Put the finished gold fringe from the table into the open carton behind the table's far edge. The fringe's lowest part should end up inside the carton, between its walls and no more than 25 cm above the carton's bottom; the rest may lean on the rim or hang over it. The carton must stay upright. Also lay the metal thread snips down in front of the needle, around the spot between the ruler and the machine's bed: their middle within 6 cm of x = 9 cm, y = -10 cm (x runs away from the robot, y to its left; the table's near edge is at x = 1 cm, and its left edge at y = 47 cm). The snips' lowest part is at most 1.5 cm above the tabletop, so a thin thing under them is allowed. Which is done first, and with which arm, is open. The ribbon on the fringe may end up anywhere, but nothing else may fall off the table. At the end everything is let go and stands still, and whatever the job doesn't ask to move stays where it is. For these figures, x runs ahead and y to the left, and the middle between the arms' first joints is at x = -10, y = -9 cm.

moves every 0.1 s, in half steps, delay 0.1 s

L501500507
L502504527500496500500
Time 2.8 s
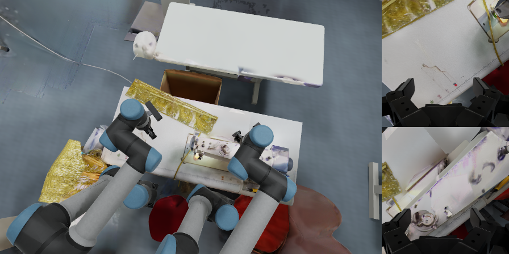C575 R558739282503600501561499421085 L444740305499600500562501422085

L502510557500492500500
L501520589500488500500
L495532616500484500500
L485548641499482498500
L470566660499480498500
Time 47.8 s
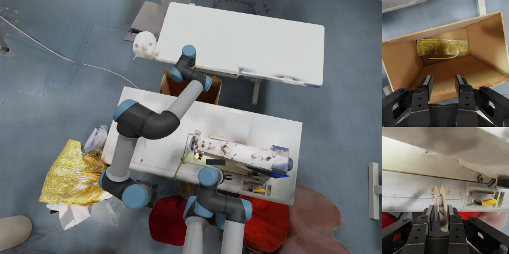C575 R539776249535594501593465495019 L492807409500600500409500541034

R474514501513506494490
R474518501517506498490
R472520498520504498490
R473520500520504498490
R480514499514502498490
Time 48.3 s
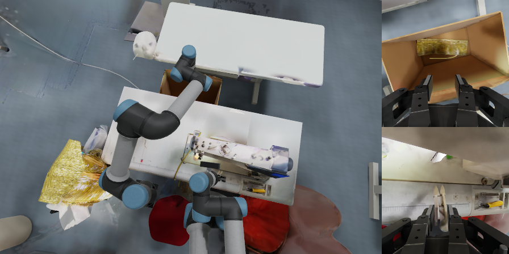C575 R534778250539592510592462487019 L492807409500600500409500541034

R480514499516502500490
R477516499517502498490
R473522497520504498490
R472520498520504498490
R482516497516504500490
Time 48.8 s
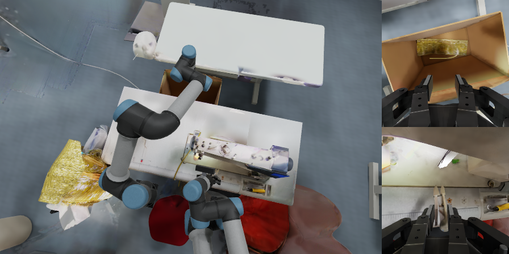C575 R528782250541588523591464479019 L492807409500600500409500541034

R480516499516502500490
R479518497516504500490
R472520498520504498490
R473520497521504500490
R482516497516502500490
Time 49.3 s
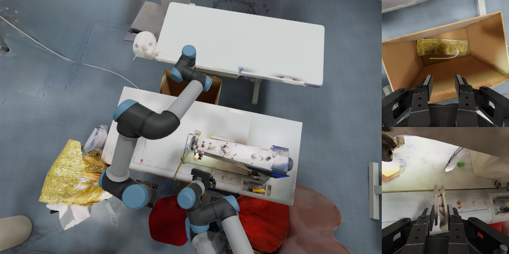C575 R523786249542584534590467471019 L492807409500600500409500541034

R480516496516502500490
R479516497516502500490
R473520497520504498490
R473520497520504498490
R482516497514504498490
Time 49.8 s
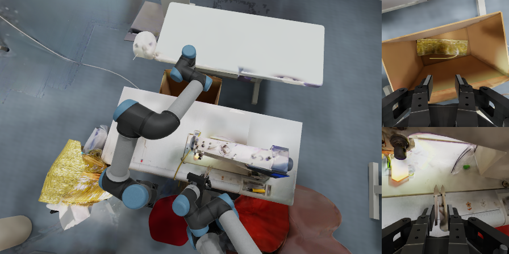C575 R518789249542579544589471466019 L492807409500600500409500541034

R482516497516502500490
R480516499516502500490
R473520497521502500490
R473520497520504498490
R480516496516504500490
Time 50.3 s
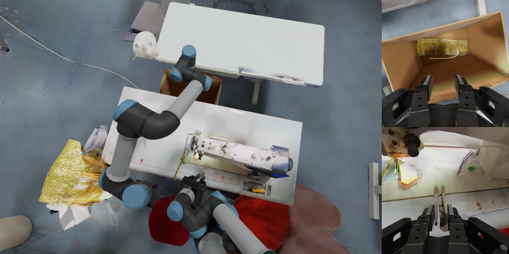C575 R512792249544571554588477459019 L492807409500600500409500541034

R480514496514504498490
R479514497518502500490
R475518498521502500490
R473518500521504500490
R480512499516504500490
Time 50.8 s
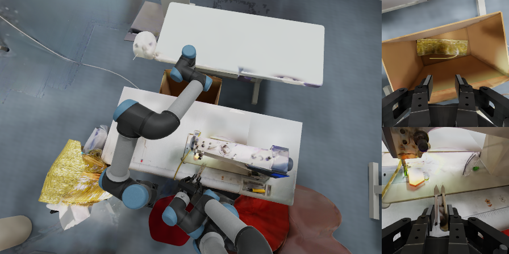C575 R507796249546563563587482454019 L492807409500600500409500541034

R479512497516504500490
R477514499517502498490
R473518500520502498490
R476516500520502498490
R480512499516502500490
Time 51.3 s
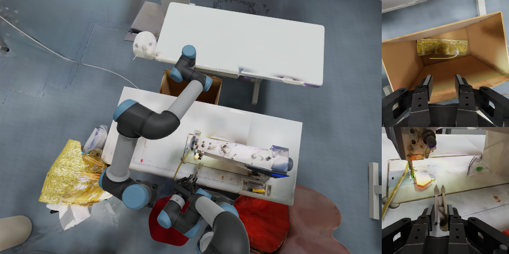C575 R503799248548554569586487450019 L492807409500600500409500541034

R480512499514504501490
R483512499513502499490
R484512500513502499490
R486510499510502499490
R487510501508502501490
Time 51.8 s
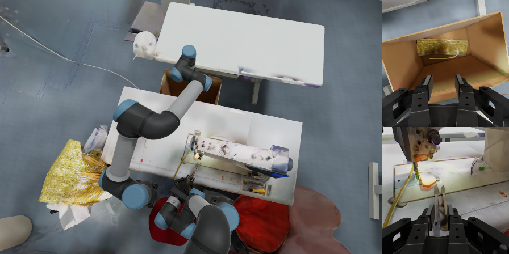C575 R499802248550546573585493447019 L492807409500600500409500541034

R489510499508502501490
R492510499508500501490
R492508499508500501490
R494508500
R494508500504500499490
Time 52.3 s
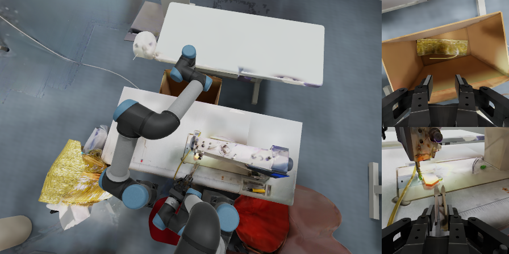C575 R497804248551541576584497446019 L492807409500600500409500541034

R496508501
R496508501504502499490
R496506501
R496506501
R497506500503500500490
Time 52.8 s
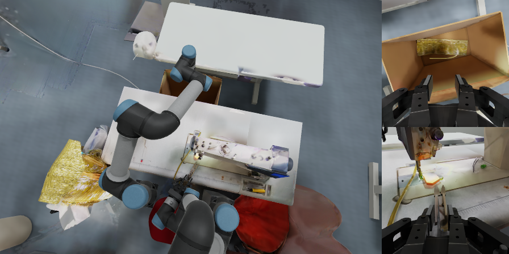C575 R496806248552539576583498445019 L492807409500600500409500541034

R497506500
R497506500
R497504500
R497504500503500500490
R497504500
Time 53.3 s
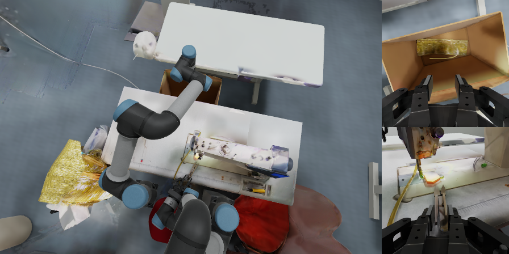C575 R495807248552538577583498445019 L492807409500600500409500541034

R497504500
R498504501
R497506500
R497506500503500500490
R499506498
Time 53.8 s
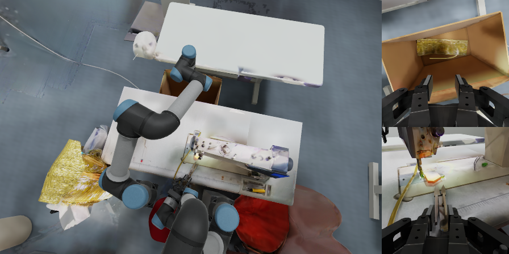C575 R495808248552537577583499445019 L492807409500600500409500541034

R500502500
hold
hold
hold
R500500500500500500524
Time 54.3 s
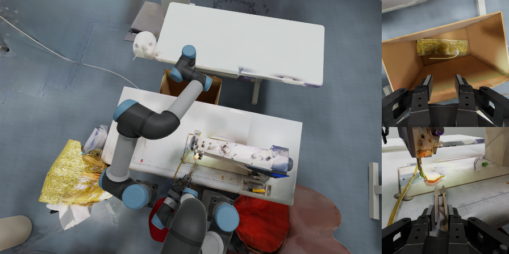C575 R495808248552536577583500444019 L492807409500600500409500541034

R500500500500500500524
R500500500500500500524
R500500500500500500514
hold
hold
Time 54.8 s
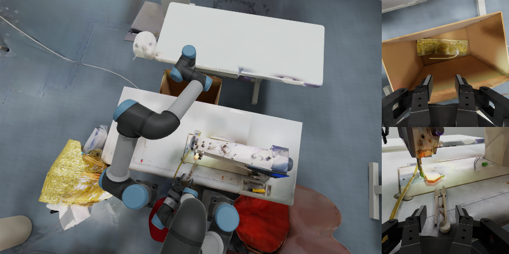C575 R495808248552536577583500444043 L492807409500600500409500541034

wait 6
R497480497
R493460492
R488428484
R483414478
R482412473
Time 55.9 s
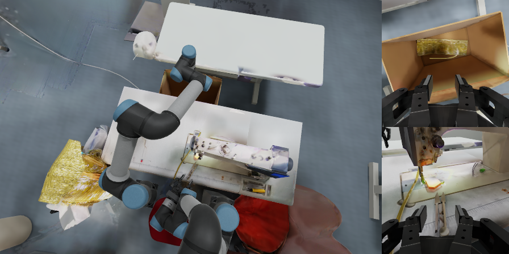C575 R494800246552536577583499444042 L492807409500600500409500541034

R480424475
R488456484
R495480494
hold
hold
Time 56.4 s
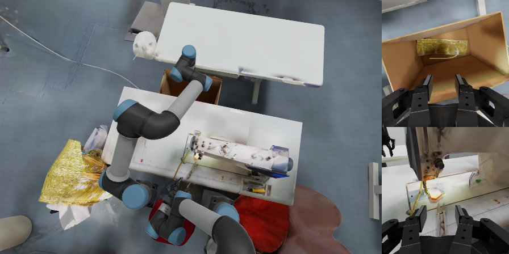C575 R491788243552536578583500445042 L492807409500600500409500541034

hold
hold
hold
hold
hold
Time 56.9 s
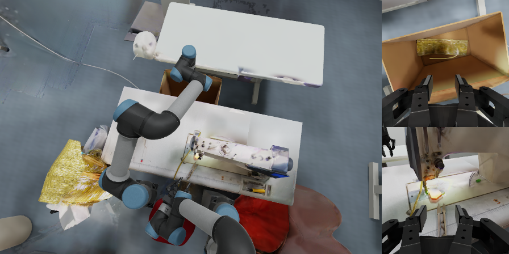C575 R491788243552536578583500445042 L492807409500600500409500541034

hold
hold
hold
hold
hold
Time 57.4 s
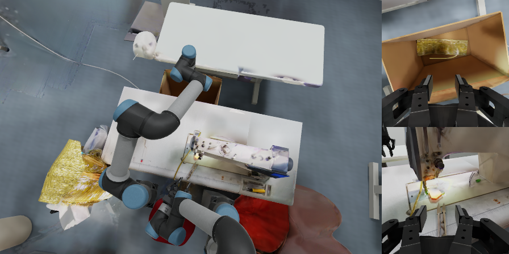C575 R491788243552536578583500445042 L492807409500600500409500541034

done
